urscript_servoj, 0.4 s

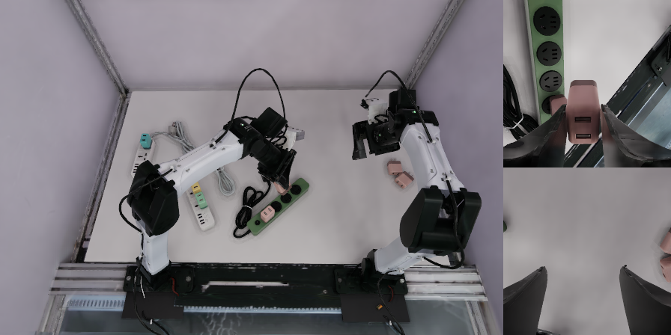R joints -6 91 79 -55 -14 -18, 347 -311 162, 42 20 -89, 29 -95 -8, 66. L joints -45 110 98 -52 25 -12, 246 -55 160, -3 -58 -82, -63 -63 47, 26. Camera -152 10 945, 49 3 -87, 1 -100 -3
servoj([-0.1055, 1.5889, 1.3822, -0.9573, -0.2495, -0.3214]) # right
rq_move(53) # right
servoj([-0.7939, 1.9279, 1.7022, -0.9054, 0.4412, -0.2130]) # left
rq_move(175) # left

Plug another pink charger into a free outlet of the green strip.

servoj([-0.2236, 1.7442, 1.5197, -1.0574, -0.2187, -0.3843]) # right
rq_move(52) # right
servoj([-0.8634, 1.9134, 1.6784, -0.9122, 0.2731, -0.1959]) # left
rq_move(255) # left
